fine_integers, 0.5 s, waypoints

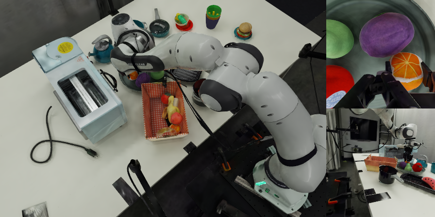R 740 135 56, -2 -1 -100, 17 98 -1, 45. Camera 113 469 1059, 35 -29 -89, -65 -76 -1
73992,13522,5624,-2704,-31107,125,4477

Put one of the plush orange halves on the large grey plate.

74344,13623,4208,-2835,-31321,41,500
